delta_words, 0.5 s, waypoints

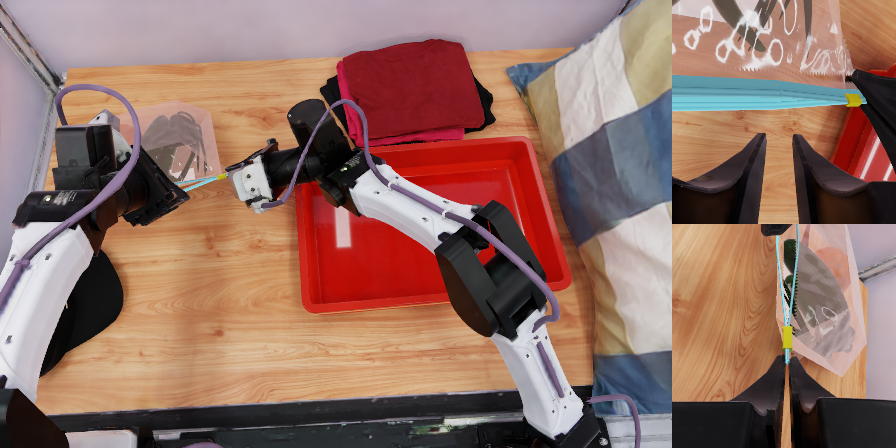R -172 741 420, -96 29 -3, -23 -68 70, 2. L -251 712 360, 14 77 62, 81 -45 37, 20. Camera 866, 0 92 40, 100 0 0

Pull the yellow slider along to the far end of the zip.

R close 2 L right 29 up 15 away 8 ccw 28 tipright 23 open 1
